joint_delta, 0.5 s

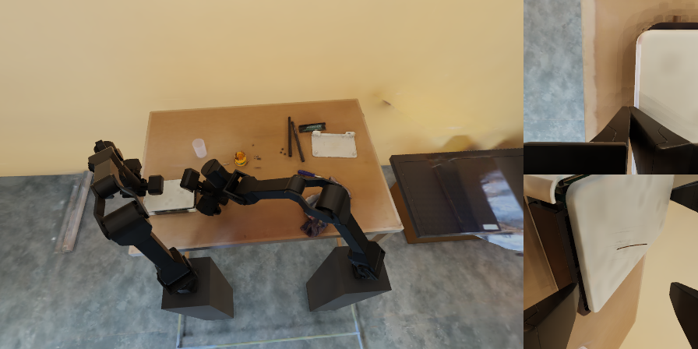R joints 60 125 81 12 -4 -106, 286 250 67, 36 77 -53, 1 57 82, 59. L joints 30 101 68 -53 2 30, 283 429 42, 9 0 -100, 1 -100 0, 0. Camera -156 46 886, 50 -3 -87, -8 -100 -1

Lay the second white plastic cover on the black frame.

R498447474472499504501 L501480537446504500501
